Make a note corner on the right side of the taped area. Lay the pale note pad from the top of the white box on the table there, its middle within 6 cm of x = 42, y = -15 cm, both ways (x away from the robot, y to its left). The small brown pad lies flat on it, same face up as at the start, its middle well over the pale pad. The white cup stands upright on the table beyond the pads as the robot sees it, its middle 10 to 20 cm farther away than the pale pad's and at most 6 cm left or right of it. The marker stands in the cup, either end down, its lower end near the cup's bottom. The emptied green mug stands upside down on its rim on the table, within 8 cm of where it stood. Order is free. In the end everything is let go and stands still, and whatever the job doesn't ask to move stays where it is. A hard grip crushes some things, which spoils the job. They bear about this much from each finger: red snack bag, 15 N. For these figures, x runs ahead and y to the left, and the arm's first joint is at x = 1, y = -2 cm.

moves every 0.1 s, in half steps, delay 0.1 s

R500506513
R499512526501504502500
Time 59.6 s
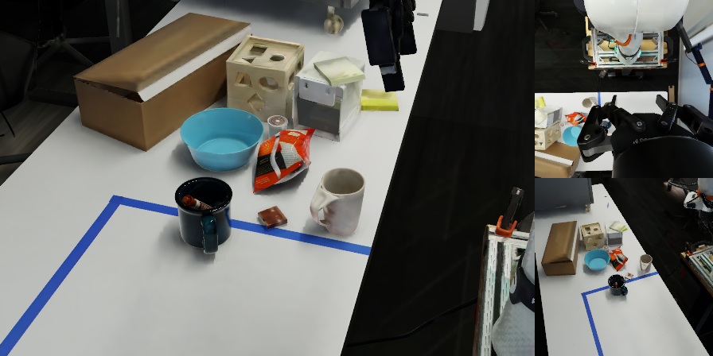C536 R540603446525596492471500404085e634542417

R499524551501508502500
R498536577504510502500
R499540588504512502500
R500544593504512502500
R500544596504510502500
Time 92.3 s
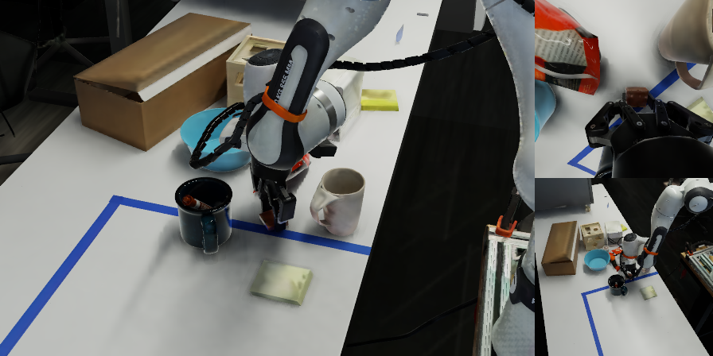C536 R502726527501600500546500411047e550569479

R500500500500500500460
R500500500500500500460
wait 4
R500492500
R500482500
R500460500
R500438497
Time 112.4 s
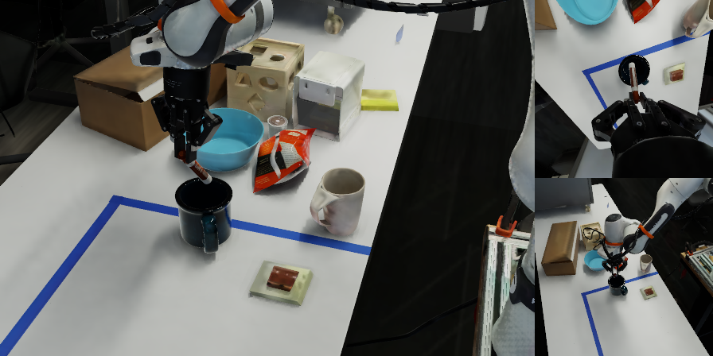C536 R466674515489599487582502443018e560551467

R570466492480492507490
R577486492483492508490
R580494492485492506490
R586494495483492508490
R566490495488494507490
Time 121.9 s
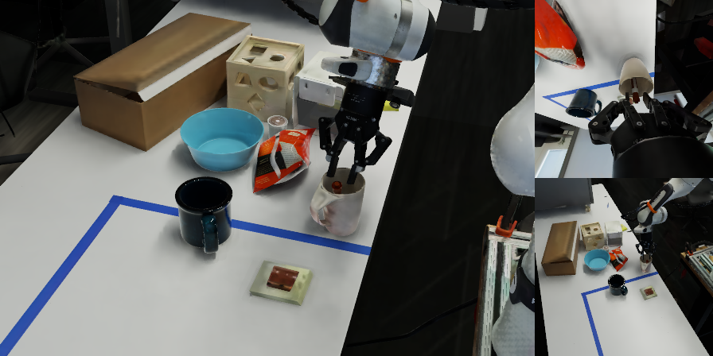C536 R532697524473586458584500446034e583550478

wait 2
R499496498
R500486500
R500478503
R500458507500500500500
R500442510503498500500
R482446503510492497500
R467454493518488497500
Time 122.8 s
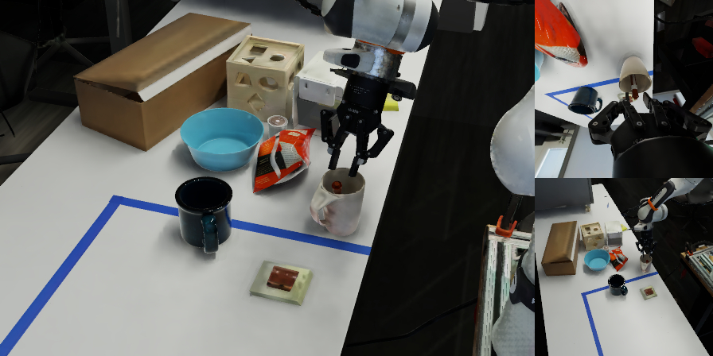C536 R532691525472587459584501446034e583548475

R445478474527480492506
R433500461536474488506
R425514454542470486508
R423518451544470485500
R425518454546472485506
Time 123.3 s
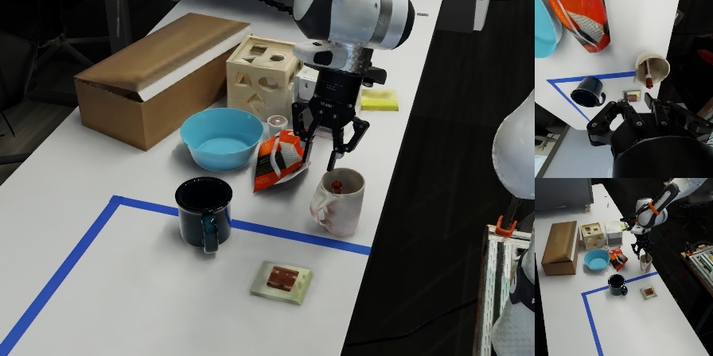C536 R516690519481595474593508464044e577545468

R426516458546472485500
R425516461546472488500
R424516462546474491500
R423516465546474491500
R421516465546474491500
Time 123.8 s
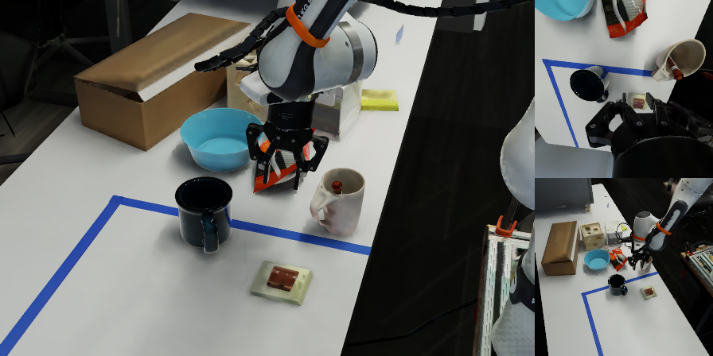C536 R503693511491599495598509484046e569544462

R415518464545474493506
R409522463544474495506
R409526463540476497507
R414528470536478498500
R421526479530480500500
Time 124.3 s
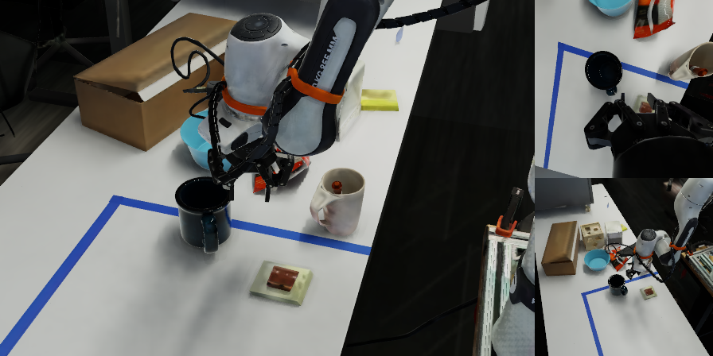C536 R489694503495598520600504504054e558545454

R429524489524484499500
R439522496523486500500
R446520498518488501500
R453520498516490501500
R456518495514492502500
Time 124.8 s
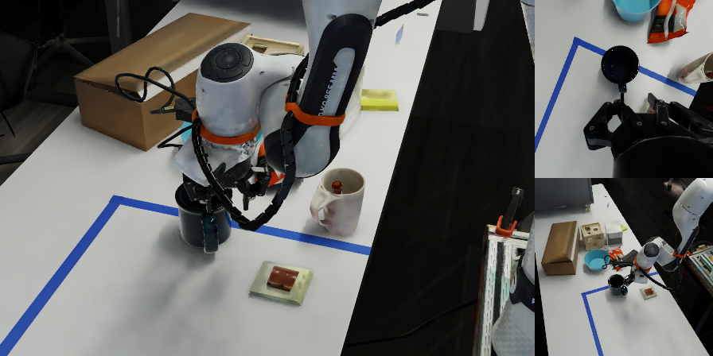C536 R481696501495595531599501513055e550548448

R462518496514494502500
R464516495513494500500
R462516493511494502500
R465516494511494502500
R472514499511494502500
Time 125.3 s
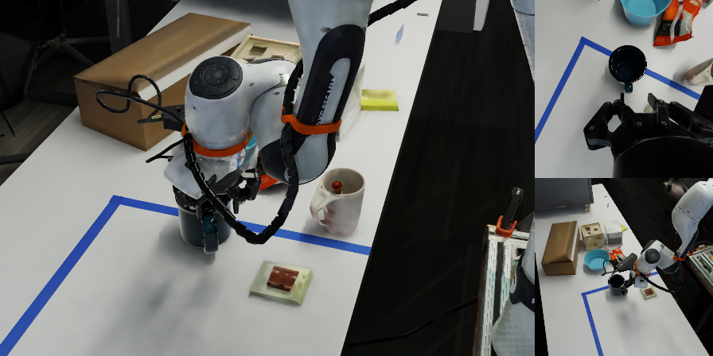C536 R477697500494593535599500517055e547550446

R477514500508496501500
R480512500506498501500
R483510500
R483510500
R484510499
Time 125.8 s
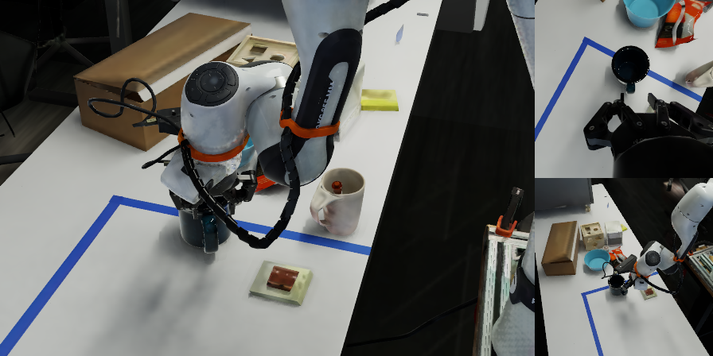C536 R476697500494593537598499518055e545551445

R487510500
R492508499
R494506499
hold
hold
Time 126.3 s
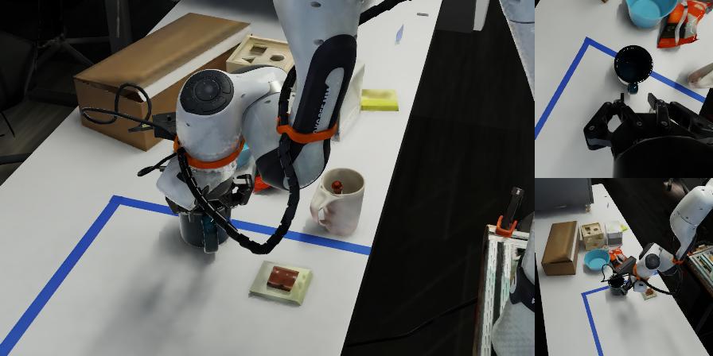C536 R475699500494592539598499518055e544552444

hold
hold
hold
hold
hold
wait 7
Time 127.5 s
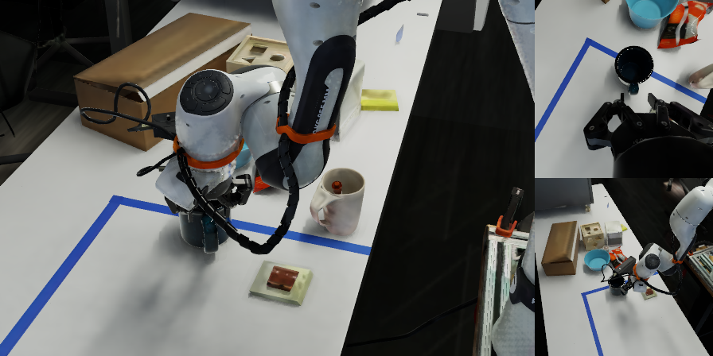C536 R474699500493592539598499518055e543552444

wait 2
R503506500
R504512502
R504530509500498500500
R504544515
R502546516
R498548517
R489544518
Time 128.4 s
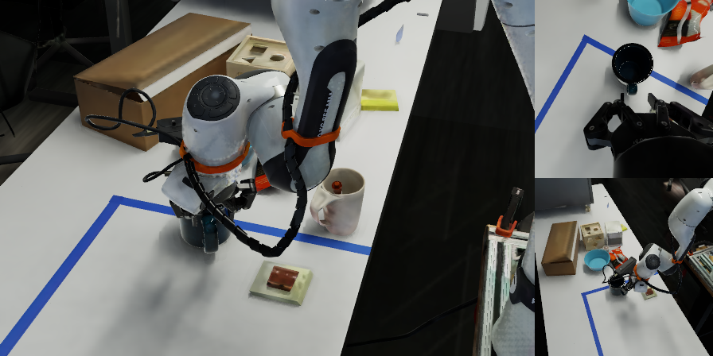C536 R477703500493592538598500519055e541554445

R483540520
R481536522
R483534520503498500500
R484528519
R486528518
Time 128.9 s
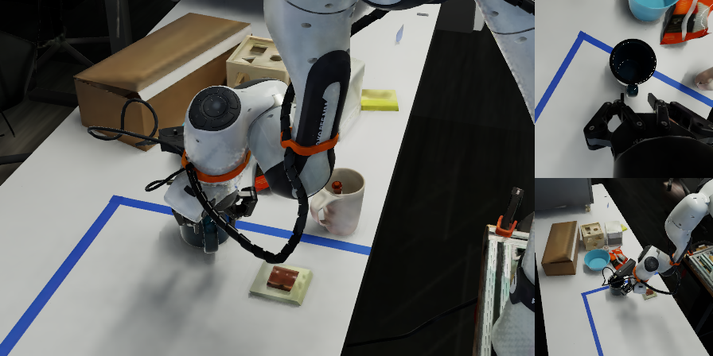C536 R476707502493592538598499520055e538558446

R486528518
R485526516
R484522515
R485518514
R486514511
